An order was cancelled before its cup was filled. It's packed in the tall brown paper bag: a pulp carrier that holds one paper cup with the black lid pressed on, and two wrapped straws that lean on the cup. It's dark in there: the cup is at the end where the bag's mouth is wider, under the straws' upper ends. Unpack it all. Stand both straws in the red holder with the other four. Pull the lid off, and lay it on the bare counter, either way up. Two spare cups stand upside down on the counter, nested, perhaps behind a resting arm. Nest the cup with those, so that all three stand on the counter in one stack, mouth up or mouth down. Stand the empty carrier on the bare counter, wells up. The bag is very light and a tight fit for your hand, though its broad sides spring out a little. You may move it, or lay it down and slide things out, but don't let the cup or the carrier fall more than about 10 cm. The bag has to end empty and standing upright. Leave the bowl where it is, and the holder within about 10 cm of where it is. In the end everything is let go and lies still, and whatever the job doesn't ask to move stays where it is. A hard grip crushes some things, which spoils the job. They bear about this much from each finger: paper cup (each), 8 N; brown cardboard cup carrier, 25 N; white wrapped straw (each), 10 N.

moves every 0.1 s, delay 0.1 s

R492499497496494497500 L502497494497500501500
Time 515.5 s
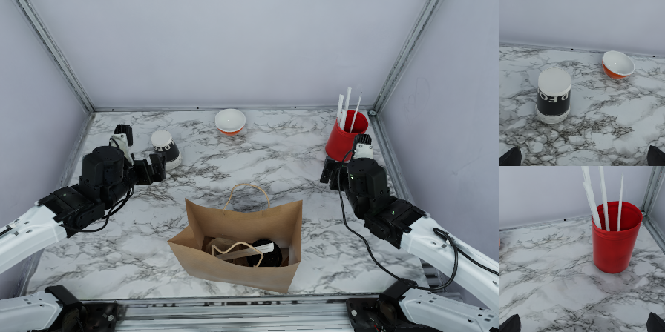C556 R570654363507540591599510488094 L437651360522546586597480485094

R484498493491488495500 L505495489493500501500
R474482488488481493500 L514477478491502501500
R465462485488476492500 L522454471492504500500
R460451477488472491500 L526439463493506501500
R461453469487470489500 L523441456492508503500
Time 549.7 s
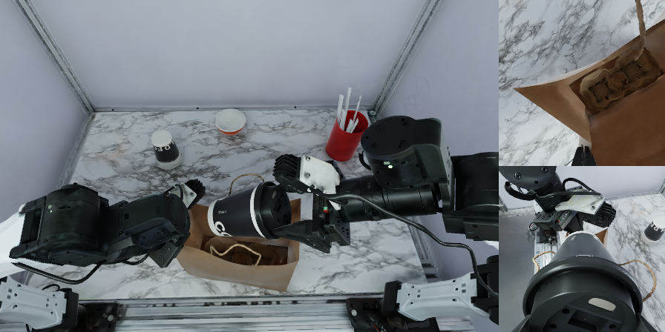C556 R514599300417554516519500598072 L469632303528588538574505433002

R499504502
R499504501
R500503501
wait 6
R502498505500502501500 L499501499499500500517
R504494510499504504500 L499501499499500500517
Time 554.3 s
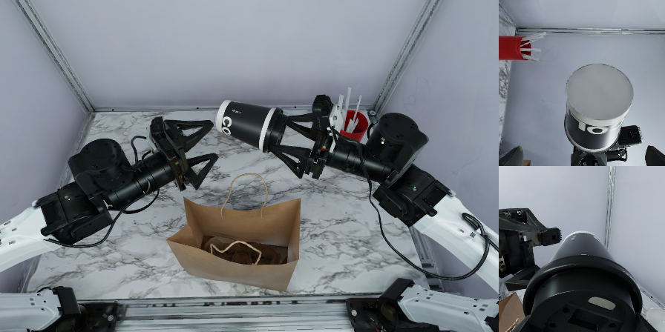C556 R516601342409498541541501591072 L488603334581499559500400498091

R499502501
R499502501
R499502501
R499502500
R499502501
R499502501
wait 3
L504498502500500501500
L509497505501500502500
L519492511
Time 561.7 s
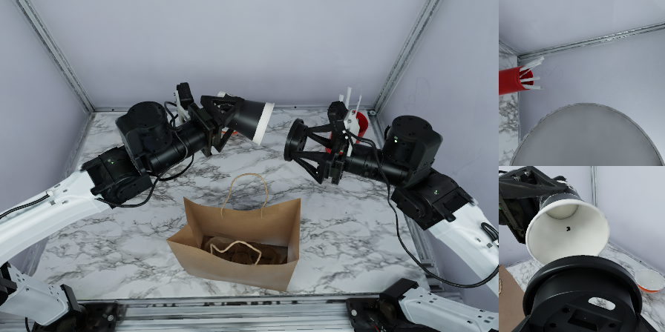C556 R528613346415517549552512585072 L497602354576503565521404480063

R504571535468515475500 L451559545517492544500
R501574528468513473500 L450560542516494545500
R498576520470510471500 L449561540514496546500
R494576514471508470500 L448560539512497546500
R491576507473505469500 L448561537510499546500
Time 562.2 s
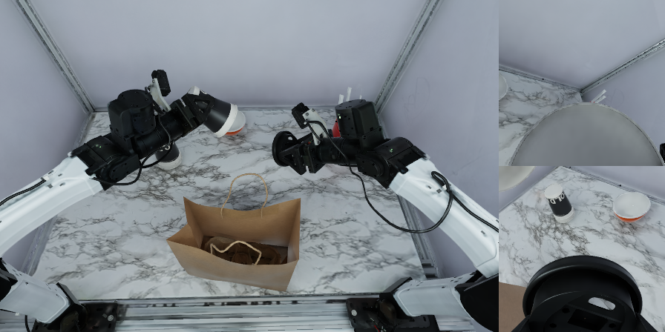C556 R528641360436561547570521568072 L476617373561521577563429469063

R492576504475503468500 L448565537507501546500
R493575503477502467500 L448571537504502547500
R494574502479501466500 L448576537501503547500
R497570501482500467500 L448580535498504545500
R499566500484499468500 L447581532495504543500
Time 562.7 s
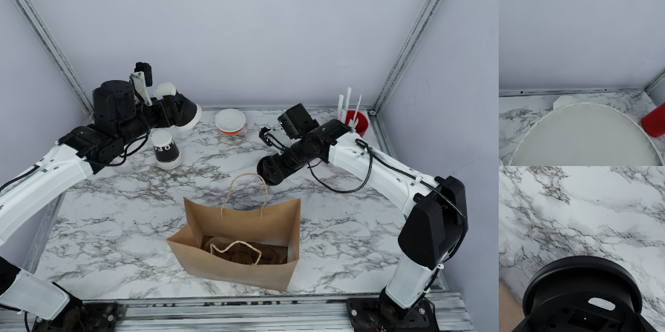C556 R522672364466591525577512562072 L454628387543535584589470467063

R502558499487499473500 L450575526493504536500
R502551500489499477500 L453570522491503530500
R503542498491499482500 L466559514490502521500
R502535497493499487500 L476551508490502514500
R503527495494499490500 L488543502491502509500
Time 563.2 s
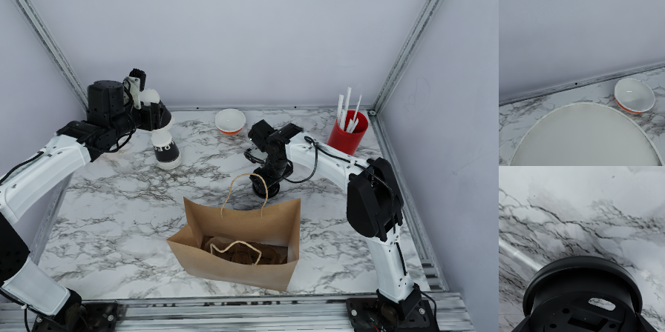C556 R520695366491599510578501563072 L434642398527548583595500469063

R504522493495499492500 L494536499492503506500
R503515494496499493500 L497534498492503505500
R502511494497499494500 L498534498492502505500
R502506495498499495500 L498533498492502504500
R501503495498499495500 L497533498491502504500
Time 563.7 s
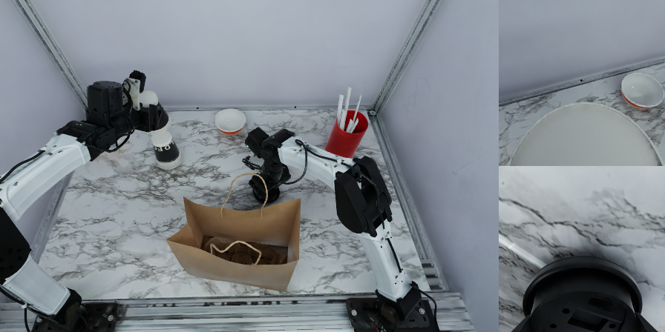C556 R521703365496600506578500563072 L433644398526550583595503469063

R501501496499499495500 L498531498492502503500
R501501495499499495500 L498522497494501502500
R501501495498499495516 L499511497497501501500
R501502494498499496516
R501502495498499496512 L501495500
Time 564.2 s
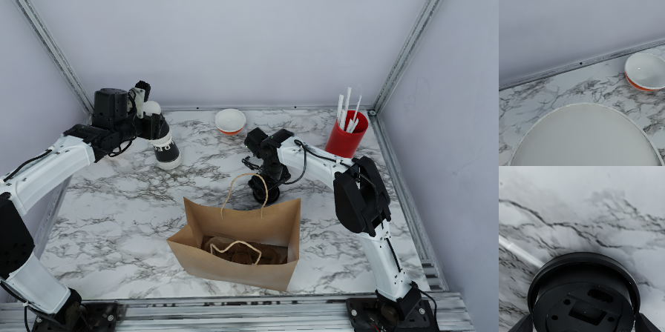C556 R521703365497600506577499563082 L432653397525557578594504467063

R503502495499500497500 L500495500
R503501497 L500495501
L500495501
L500495501
L500495500
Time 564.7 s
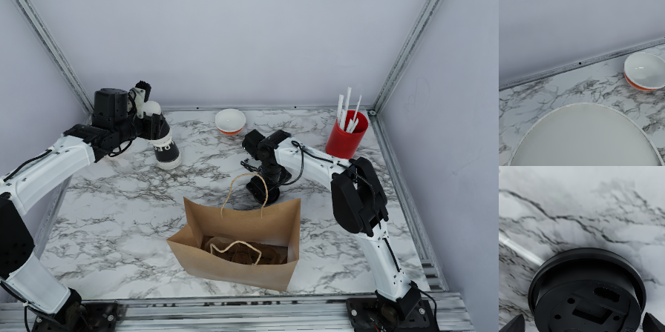C556 R521703364500600505577497564088 L432653397526557578594504466063

L500495501
L500495501
L500495501
L500495501
L500495501
L500495500
L500496501
L500496500
L500496500
R499498501 L500496500
R499498501 L500496500
R499498501 L500496500
R499498501 L500496500
R500498501 L500496501
R500498501 L500496500
R500498501 L500496501
L500496501
L500496500
L500497500
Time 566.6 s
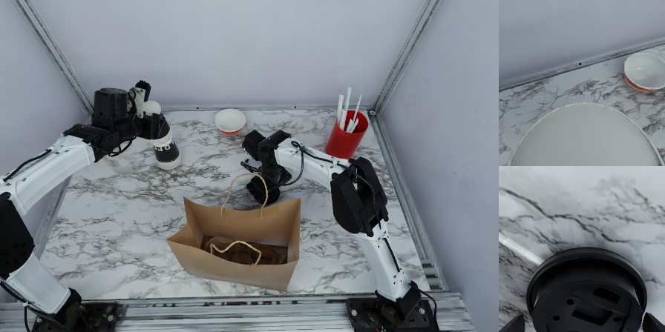C556 R522704364500600505577497564088 L432652397526557578594504466063

hold
hold
hold
hold
hold
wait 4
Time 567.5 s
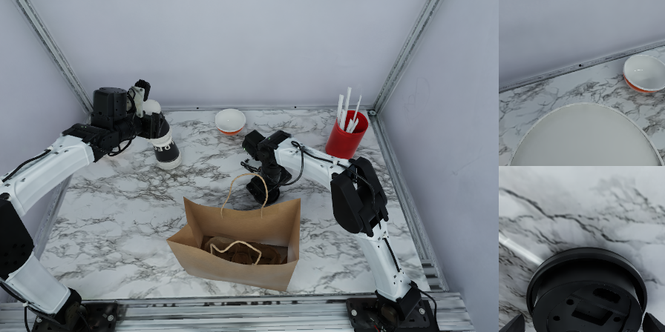C556 R522704364500600505577497564088 L432651397526556579594504466063

hold
L501500503501500500500
L501498505503500500500
L502501508504500499500
L503503511505500499500
L503513511505500499500
L502525509503500499500
L501541506
L500555503497500501500
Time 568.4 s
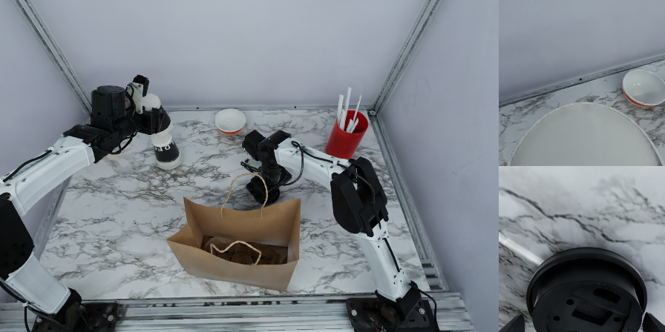C556 R522704364500600505577497564088 L433649400527549583594504467063

L500559502496500502504
L500560503495500502500
L500560502494500502500
L499559501494500502500
L499557498494500503500
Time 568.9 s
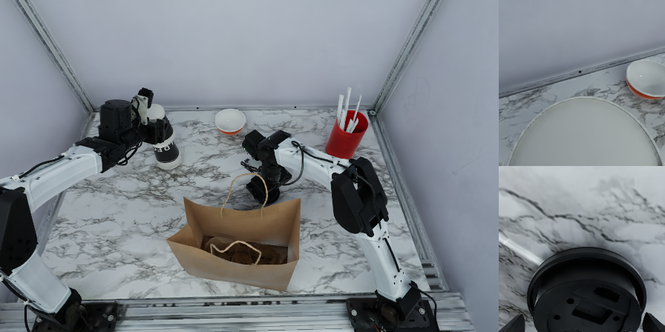C556 R522704364500600505577497564088 L433659400527549583594504467066

L498557497492500503500
L498551496493500503500
L498545496493500503500
L498539496494500502500
L498536497494500502500
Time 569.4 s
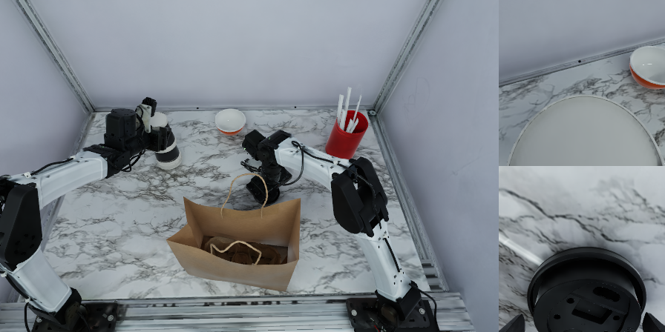C556 R522703364500600505577497564088 L433667400527551582594504466066

L498535497494500502521
L498536497493500503521
L498536496493500503513
L498537496493500503500
L498534496493500503500
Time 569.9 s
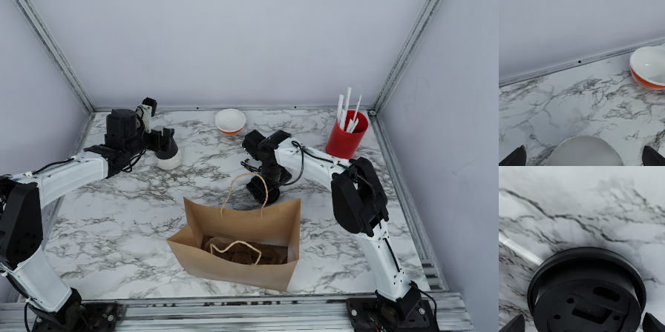C556 R522703364500600505577497564088 L433669400527551582594504466087

L498523497495500502500
L500506499
L500496500
L500495500
L500495500
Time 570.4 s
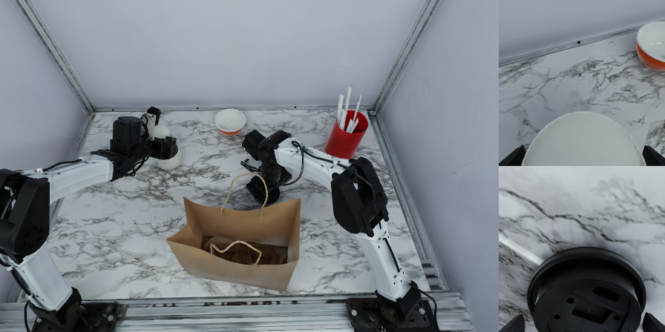C556 R522703364500600505577497564088 L432677399526557578594504466087

L500495500
L500496500
L500496500
L500496500
L500496500
L500496500
L500496500
L500496500
L500496500
L500496500
L500496500
L500496500
L500496500
L500497500
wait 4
R499494500501500501500 L499493497501500499500
R499487500502500502500 L498486495503500499500
R500472499503500504500 L496470487506499498500
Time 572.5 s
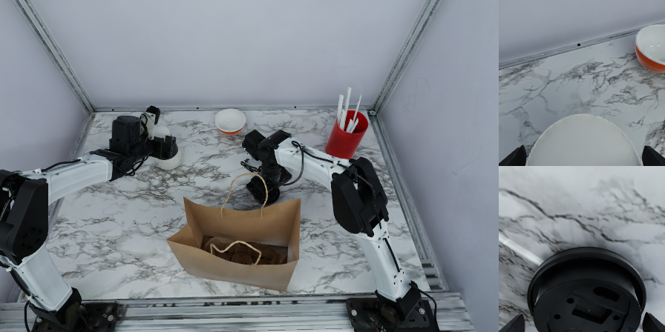C556 R522703364500600505577497564088 L432675399526555579594504466087

R501459497505499506500 L493460480508499497500
R506443492505500507500 L492459474506497496500
R511435487504500507500 L493462471503496495500
R518433482503499506500 L504472467495495496500
R522436480501499505500 L516483462488496496500
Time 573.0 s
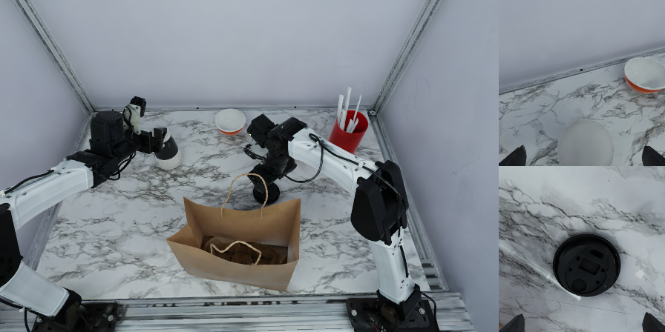C556 R521683364490598514577499563088 L430656392527544586595504468087

R523437478502499505500 L528488455482497497500
R522436477503498506500 L535482452481498497500
R520435474505496507500 L533471449483498498500
R518434471507495508500 L529466445484498498500
R516436467508493508500 L525468441484498500500
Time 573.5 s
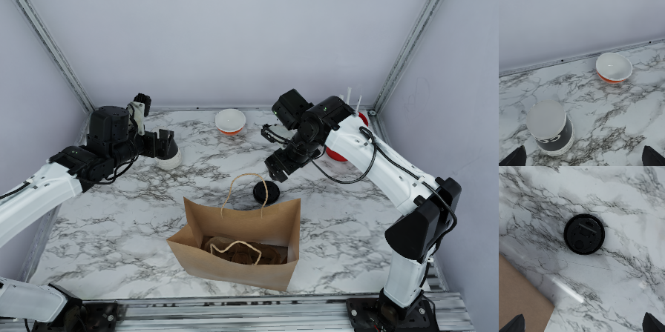C556 R530655356480596522577501563088 L442643375530553579594497466087

R514439464508492508500 L522472438484499501500
R509443460508490508467 L519478435484500503460
R505446457509488508467 L517482433484501505460
R496452450509483507479 L514486430484502507460
R488456446509479507500 L513488429485503508470
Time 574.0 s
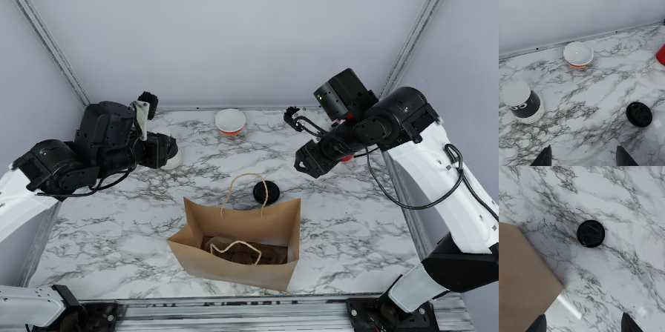C556 R536627343466588534572502569056 L455625352536561570591491460045

R478464443508476507500 L510495428485505511477
R471472442506473506500 L509501427486507514491
R463484442504471504500 L508510429487509518500
R457491444503470503500 L510518430487511522500
R456498448501472501500 L511527438489511524500
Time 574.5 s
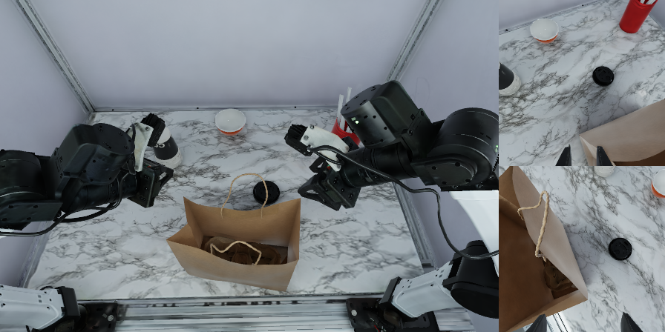C556 R530611318446579529547499588055 L463615323543570556584491446019

R458501452501474501500 L511530444491512525500
R466503465501481500500 L505527460494508521500
R471507477500486499500 L502520473496505517500
R477508491500492498500 L499515489498500512500
R480508499500496498500 L500513496500498509500
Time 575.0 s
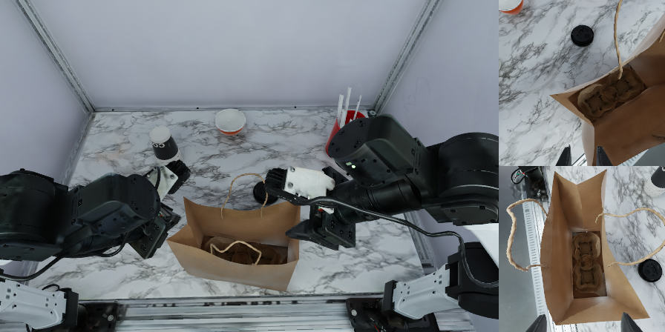C556 R521609300438577515522499598055 L468618304538582542573501432019

R482508502500497498500 L501513500500497508500
R484509503499497498500 L502512501500497507500
R484509503499498498500 L503512502500498506500
R484509503499498498500 L504511502500498506500
R485508503 L505510502500498505500
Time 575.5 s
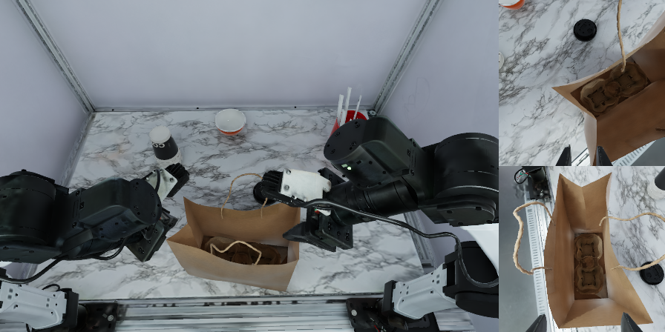C556 R520609300438578514521499598055 L467619303535584542574503432019

R489504501 L503507501500499503500
R494499500
R498495499501499503500 L498498500
R499496500 L498498500
R501497499 L498498499
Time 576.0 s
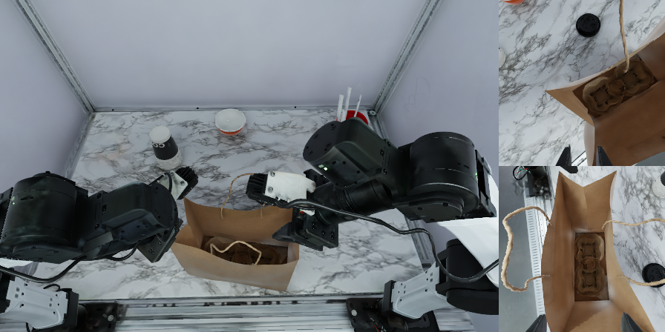C556 R516612301440579513519499598055 L468622303531585542574506433019

R502498499 L498498499
R503499499 L498498499
R503499499 L498498500
R503500499 L498498500
R502502500
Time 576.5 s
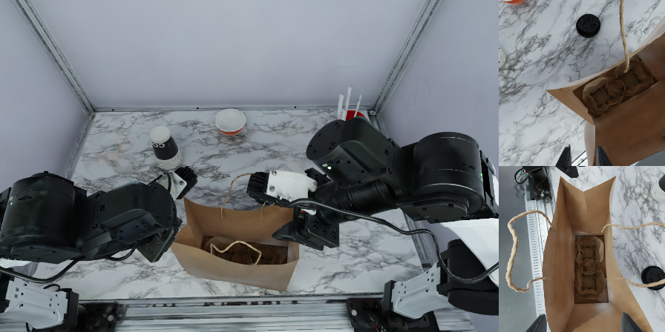C556 R516610301438578513519499598055 L468621303531585542574506433019

R501503500
R500503500 L501502499
R499502500 L501502499
L501502500
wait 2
L502501499
hold
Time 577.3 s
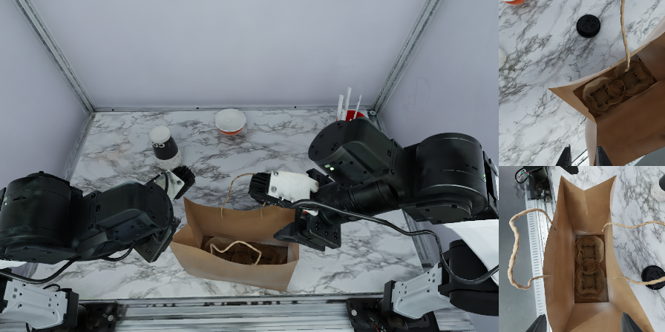C556 R516610300438578513519499598055 L467621303532585542574505433019

hold
L505504498498500500500
L509507496496500499500
L510515498496500500500
L512523499496500500500
L508528500496500502500
L504525499496500501500
L500514499497500499500
L497507500497499498500
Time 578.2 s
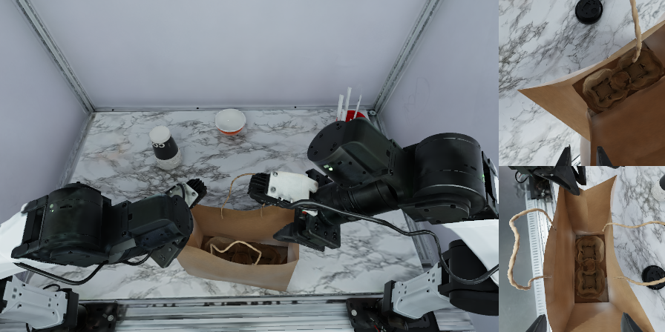C556 R516611300438578513519499598055 L469631303526588539573509433019

L498501500498499497500
L499500501498499498500
L499500501498499498489
L500500501498499498489
L499500500498499498494
